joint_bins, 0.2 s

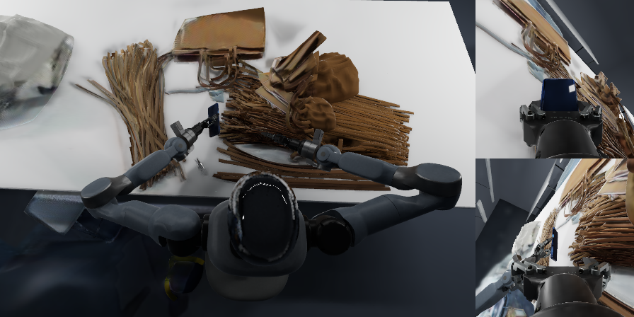R joints -137 -21 69 118 136 2 -18, 440 -70 207, 47 82 -33, 20 -46 -86, 103. L joints 12 -24 49 -100 -122 -3 -3, 586 189 112, 76 -49 -43, -4 -70 72, 82. Camera -22 38 1215, 33 2 -95, 1 -100 -2

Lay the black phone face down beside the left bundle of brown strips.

111 110 135 119 144 134 112 255 142 132 125 118 109 109 145 101
